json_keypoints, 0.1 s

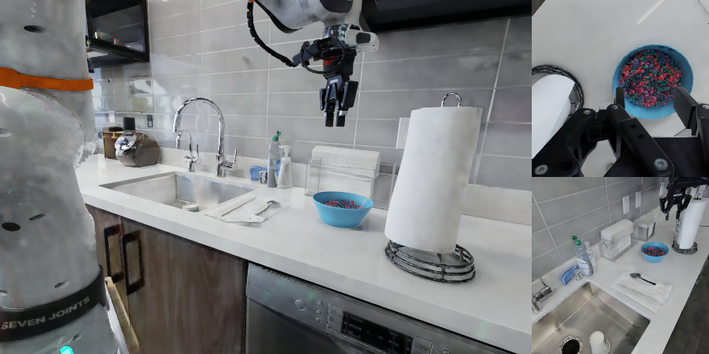R 585 -10 459, -2 -4 -100, 39 92 -5, 51. Camera 19 -429 460, 62 75 -21, 78 -63 3
{"arm": {"points": [588.0, -5.1, 578.4, 571.6, -42.9, 460.3, 599.2, 22.1, 456.9]}}

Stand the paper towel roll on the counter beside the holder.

{"arm": {"points": [585.3, -31.3, 627.8, 573.8, -85.2, 515.5, 619.6, -32.5, 507.5]}}
